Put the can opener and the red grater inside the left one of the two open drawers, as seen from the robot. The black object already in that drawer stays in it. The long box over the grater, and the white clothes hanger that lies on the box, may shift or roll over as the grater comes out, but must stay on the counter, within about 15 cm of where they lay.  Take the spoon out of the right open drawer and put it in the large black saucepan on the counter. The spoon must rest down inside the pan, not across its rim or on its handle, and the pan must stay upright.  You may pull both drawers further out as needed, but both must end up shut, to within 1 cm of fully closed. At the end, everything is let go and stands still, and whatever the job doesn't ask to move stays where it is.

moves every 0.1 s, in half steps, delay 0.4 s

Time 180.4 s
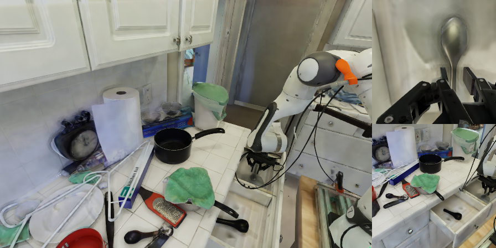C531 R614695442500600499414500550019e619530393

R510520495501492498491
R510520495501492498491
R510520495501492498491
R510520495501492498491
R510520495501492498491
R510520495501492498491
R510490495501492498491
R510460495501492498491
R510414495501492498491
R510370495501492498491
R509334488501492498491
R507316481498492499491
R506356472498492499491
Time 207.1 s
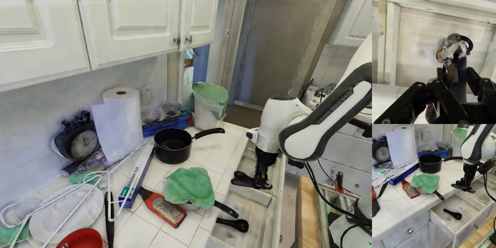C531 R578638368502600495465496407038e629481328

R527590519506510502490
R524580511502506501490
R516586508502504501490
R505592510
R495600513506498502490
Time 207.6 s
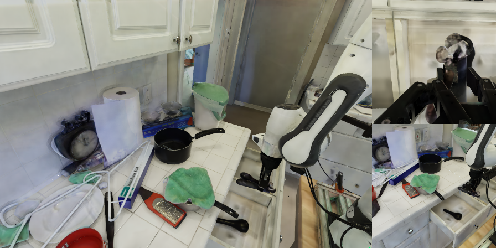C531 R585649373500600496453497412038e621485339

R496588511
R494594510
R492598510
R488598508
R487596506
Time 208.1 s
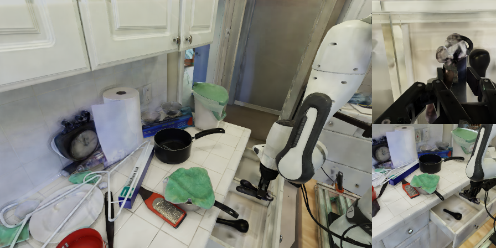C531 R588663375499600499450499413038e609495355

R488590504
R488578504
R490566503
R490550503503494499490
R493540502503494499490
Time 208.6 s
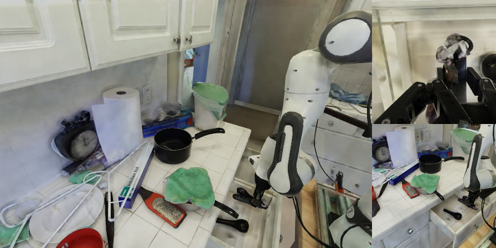C531 R587679376500600499450499413038e598510368

R494530500
R494526498
R496524499
R498522499
R499522497
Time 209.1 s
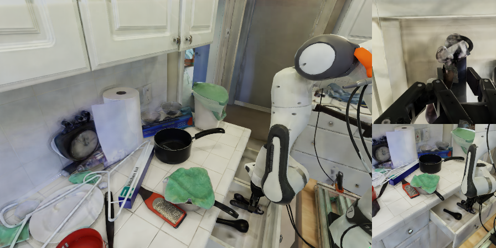C531 R586688377501600499451499413038e593520373

R499518497
R499512497502496501520
R497506497502496501520
R497502497502496501520
R498502495502496501513
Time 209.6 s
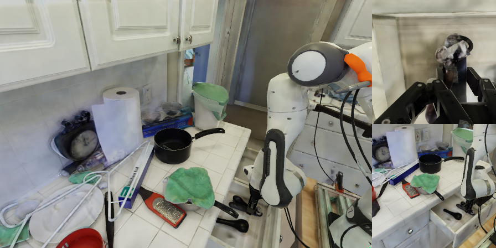C531 R586692377501600499451500413038e591524374

R500502496
R500502494
R502502494
R502500494
R501500496
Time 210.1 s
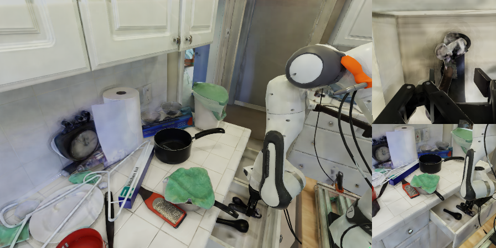C531 R585692377500600500451500413058e590525375

hold
hold
hold
hold
hold
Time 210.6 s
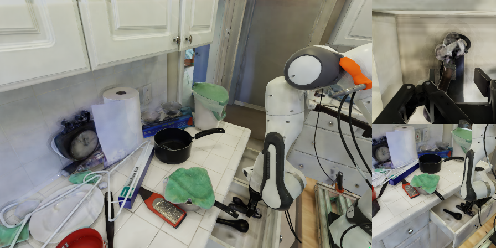C531 R585693377500600500453501412058e589526374

hold
hold
hold
hold
hold
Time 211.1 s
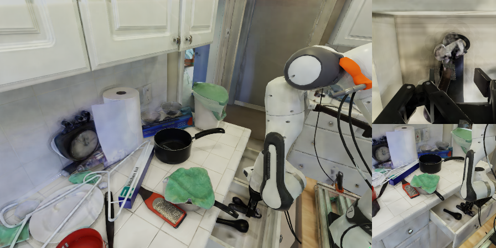C531 R586693376500600500452500412058e590523373

R500450500
R500404500
R498358499
R500328496
R503358493
R507354488493500497500
R509350482491500496500
R498338482489500496505
R487324482491500496505
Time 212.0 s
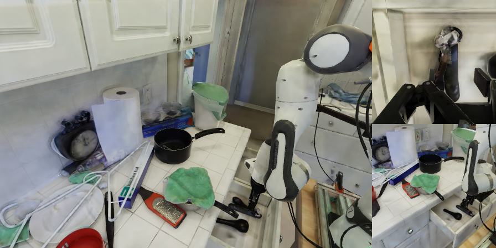C531 R584676377499600501452501412058e598509365

R464324477493498497506
R442330473495496496500
R417352470498492495500
R396372471500490496500
R392402476500490494505
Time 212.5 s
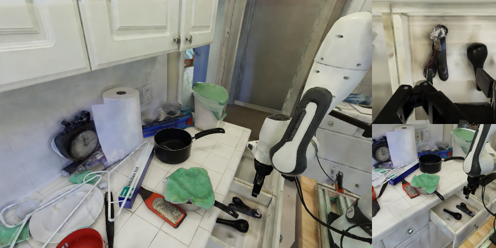C531 R582651376502600495452497412063e615488345

R396426481498492493505
R402444486497492492500
R427464494496494494500
R424472492496494494500
R417478492497494492500
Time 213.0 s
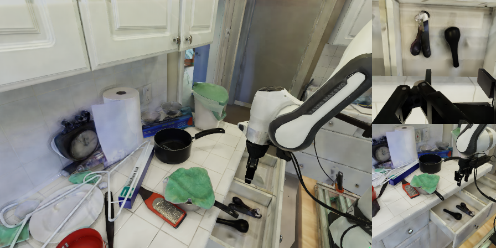C531 R565629370504600496457498410070e629481327

R404478487495492492500
R418484490495494492500
R412490490495494492500
R407494490497494492500
R398496487497492492500
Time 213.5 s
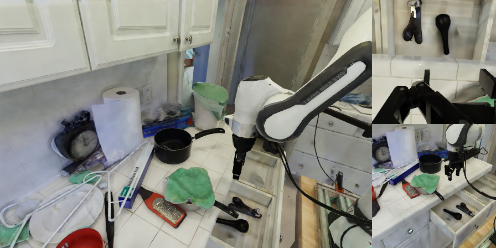C531 R552623368506600496460499408070e626481327

R414498489494494493500
R411502487495494492507
R406504488495494492507
R396504486495494492505
R413504488494494493500
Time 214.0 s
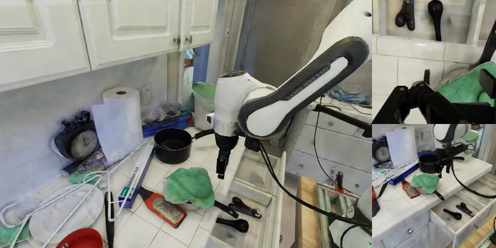C531 R539621366508600496463500407070e620483331

R410504489495494492500
R406504489497494492500
R394504485497494492500
R411504487496494494500
R409506486495494492500
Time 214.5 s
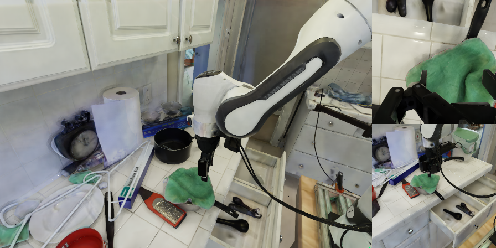C531 R524621363511599496467500406077e609488336

R406506488495494492500
R394504485495494492500
R411504487494494493500
R409510486494494493506
R406516488495494492506
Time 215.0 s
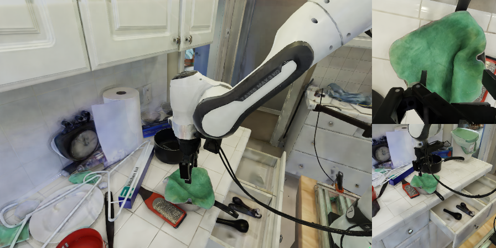C531 R509621361514599496470501405077e599493339

R400518487497494492505
R413516488497494492500
R421522489496496494500
R434526494496496494500
R441526497496496494500
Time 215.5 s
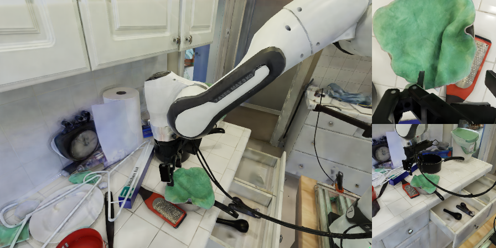C531 R495622358516599497474501404083e589501342

R449524498496496494500
R456520498496498494500
R462516498496498494500
R467512498495498496500
R468512499
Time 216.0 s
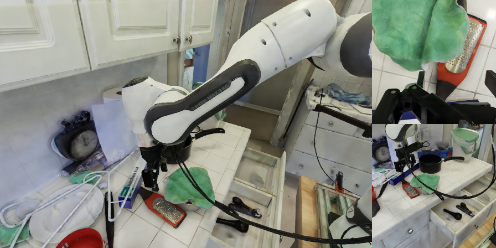C531 R484626357518598497476501403083e581510343

R473510498
R473510498498498495500
R479508498498498495500
R483506500
R489504502
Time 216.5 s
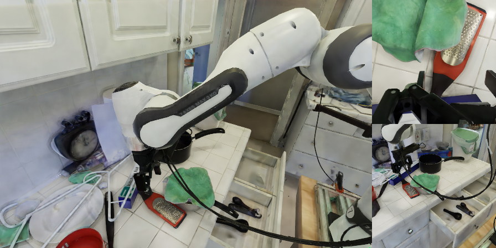C531 R480629356518598496477501403083e576515343

R492502503
R494500504
R495500502
R493500502
R494502500
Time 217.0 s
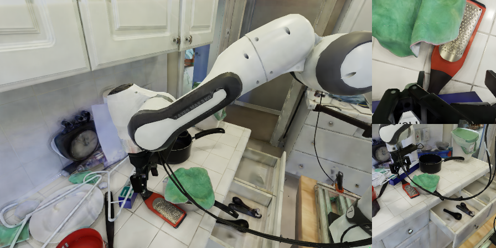C531 R478630355519598497477501403083e574518343

R496502499
hold
hold
hold
hold
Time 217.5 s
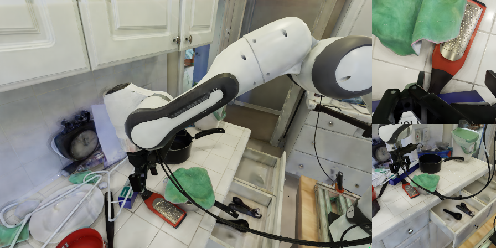C531 R477630356521598496477501403083e574520344

hold
R503498499
R503498499
R503498499
R503498499
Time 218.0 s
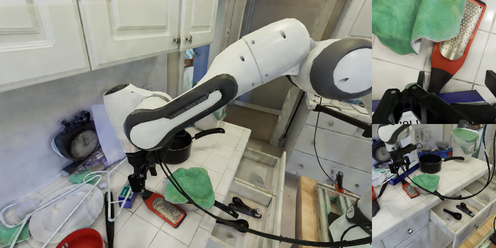C531 R477630356521598496477501403083e573520344

R503498497
R503498499
hold
hold
hold
hold
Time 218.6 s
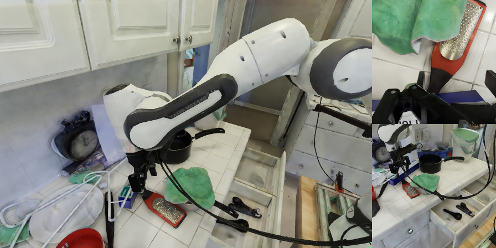C531 R477630356521598495478500403083e573520344

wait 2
R505528498
R510558495500504500500
R510568495
R506588496
R504600495501506503500
R498582495501506503500
R496570494501506503500
R493556495501506503500
R491544495503516503500
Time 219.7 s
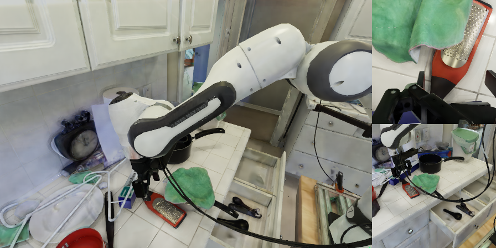C531 R480639356522597495477500403083e572522344

R491538495503526503500
R490532494503538503500
R490526494503546503500
R490522494503552503495
R491520495503556503495
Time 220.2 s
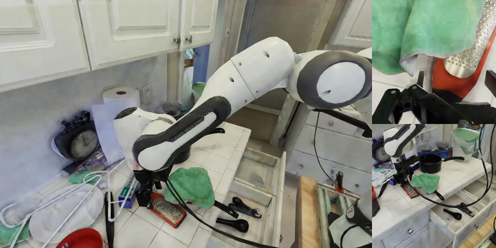C531 R481648355522597493473499404083e571526345

R494518493504542501500
R496514494504526501500
R497512492504514501460
R495510492502510501460
R497510492502508501460
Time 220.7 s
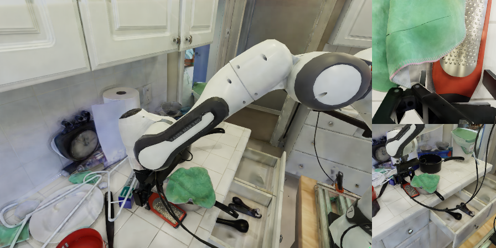C531 R480650356518598488448499414078e570526346

R497510492502508501460
R496510494502506501460
R498510495502504501460
R499510497
R499510497
